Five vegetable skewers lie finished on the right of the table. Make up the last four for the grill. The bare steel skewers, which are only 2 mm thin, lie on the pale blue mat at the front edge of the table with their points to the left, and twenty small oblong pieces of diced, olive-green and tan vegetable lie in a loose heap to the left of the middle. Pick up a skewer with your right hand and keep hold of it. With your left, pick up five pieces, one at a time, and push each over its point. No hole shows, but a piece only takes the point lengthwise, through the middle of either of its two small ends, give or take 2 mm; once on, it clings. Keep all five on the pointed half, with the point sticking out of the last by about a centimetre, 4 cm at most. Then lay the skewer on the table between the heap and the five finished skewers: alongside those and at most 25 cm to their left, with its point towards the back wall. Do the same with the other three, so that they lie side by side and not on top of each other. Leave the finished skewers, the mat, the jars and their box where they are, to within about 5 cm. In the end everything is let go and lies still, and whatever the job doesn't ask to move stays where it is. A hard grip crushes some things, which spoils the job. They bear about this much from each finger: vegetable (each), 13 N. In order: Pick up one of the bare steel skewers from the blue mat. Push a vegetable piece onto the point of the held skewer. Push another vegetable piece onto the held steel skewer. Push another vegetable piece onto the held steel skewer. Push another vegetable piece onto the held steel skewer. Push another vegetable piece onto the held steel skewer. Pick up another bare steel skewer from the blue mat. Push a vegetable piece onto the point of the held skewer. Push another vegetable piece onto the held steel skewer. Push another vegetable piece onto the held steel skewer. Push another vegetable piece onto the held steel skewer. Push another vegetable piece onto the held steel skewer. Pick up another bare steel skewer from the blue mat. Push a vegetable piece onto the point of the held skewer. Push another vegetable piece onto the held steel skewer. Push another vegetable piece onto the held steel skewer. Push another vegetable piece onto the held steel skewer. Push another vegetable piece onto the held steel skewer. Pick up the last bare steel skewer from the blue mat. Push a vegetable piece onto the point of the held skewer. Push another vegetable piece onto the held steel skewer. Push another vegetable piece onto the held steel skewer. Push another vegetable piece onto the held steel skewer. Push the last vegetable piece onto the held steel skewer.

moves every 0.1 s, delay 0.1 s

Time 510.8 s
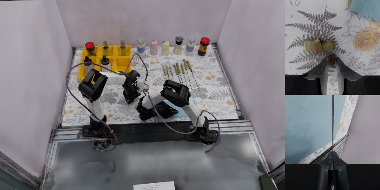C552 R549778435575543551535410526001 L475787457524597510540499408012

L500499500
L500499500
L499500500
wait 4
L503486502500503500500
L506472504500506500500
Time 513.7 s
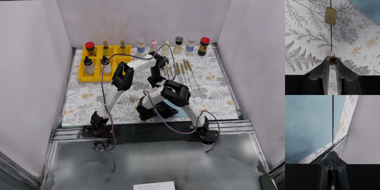C552 R549778435575543551535410526001 L516778480514597480420499439010

hold
hold
L498500501
hold
hold
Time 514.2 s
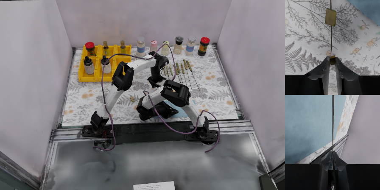C552 R549778435575543551535410526001 L516778480514597479420499439010

hold
L499498502
L500498502
L499497502
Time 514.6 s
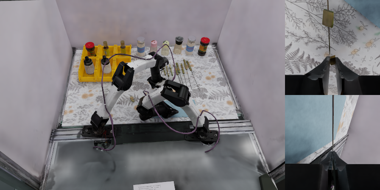C552 R549778435575543551535410526001 L515779479514597479420498439010

L500497501
L500497501
L500497500
L500497500
L500497500
L500497500
L501497501
L501497502
L501498502
L502498502
L503498503
L503498503
L503498503
L502499502
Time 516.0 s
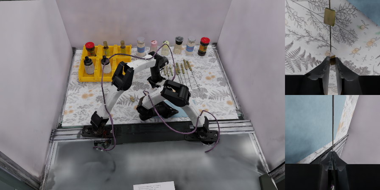C552 R549778435575543551535410526001 L516778480515597480421499439010

hold
L499503499
L499503499
L499503499
L499503499
L499503499
L499503499
L499503499
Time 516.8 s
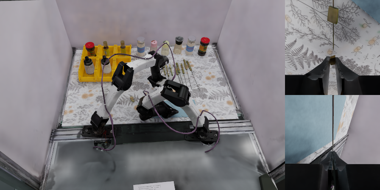C552 R549778435575543551535410526001 L516777480515597481421501439010

L499504499
L499504499
L500504499
L500504499
L500503499
L500502500
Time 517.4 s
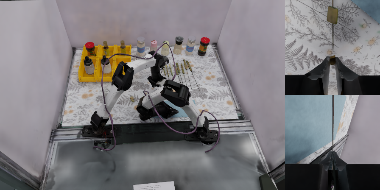C552 R549778435575543551535410526001 L516777480515597480421500439010

hold
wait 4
L502499498
L504499495500501500500
L507499492500503500500
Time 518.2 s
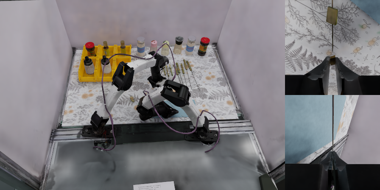C552 R549778435575543551535410526001 L516778480515597480421499439010

L509499489500504500500
L512499486500505500500
L515500483500506500500
L514500481500506500500
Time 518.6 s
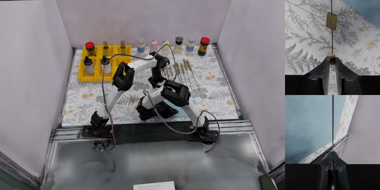C552 R549778435575543551535410526001 L517778478514597480419499441010

L512500480500506500500
L509500485500505500500
L506500488500503499500
L504500490
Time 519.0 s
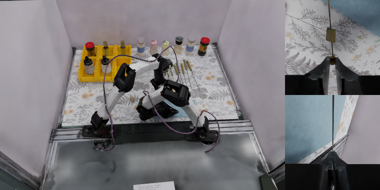C552 R549778435575543551535410526001 L520778475512597480417499444010

L503500492
L503499493
L503498493
L503497493
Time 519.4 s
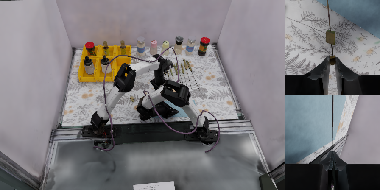C552 R549778435575543551534410526001 L520779474512597479417498445010

L503495494
L503494496
L502494498
L501494500
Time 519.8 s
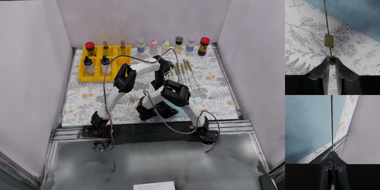C552 R549778435575543550535410526001 L521779473511597479416498446010

L500495501
L500497501
hold
hold
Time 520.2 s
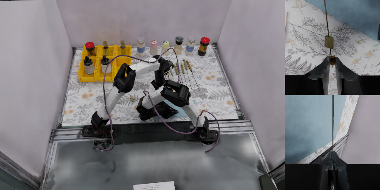C552 R549778435575543551535410525001 L521778472513597479416499446010

hold
L503500496500502500500
L506500492500503500500
L509500488500504501500
L511500485500505501500
L513500483500505501500
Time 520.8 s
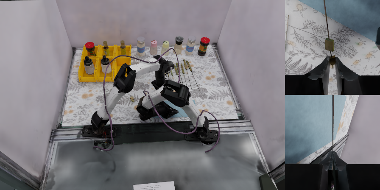C552 R549778435575543551535410525001 L522778471513597479415499447010

L513500483500504500500
L511500486
L510500489
L507500492500500500519
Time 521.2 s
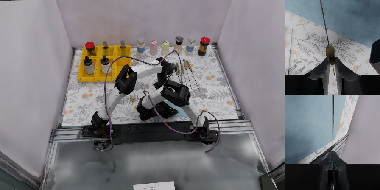C552 R549778435575543551535410525001 L525778467511597478413499450010

L506500495500500500519
L504500498500500500515
L503500500
L502500502
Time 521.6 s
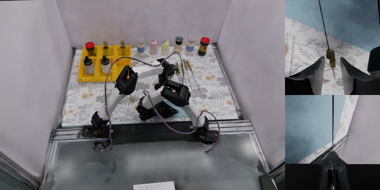C552 R549778435574543551535410525001 L526778464511597477413499450028

L502500502
L502500502
L500500504
L498501506500499501500
L493503511500497501500
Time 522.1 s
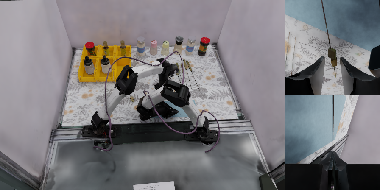C552 R549778435574543551535410525001 L527777465512597478413500450028

L490503515500496501500
L480498527500493501500
L472490539500490501500
L465486540500477501500
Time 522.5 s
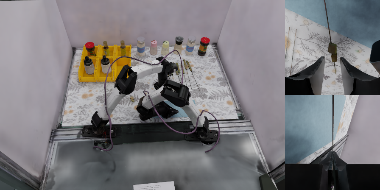C552 R549778435574543551535410525001 L526776466513597478414500449028

L463485536499466501500
L465496516498450502500
L469499502499439501500
L473502495500430500500
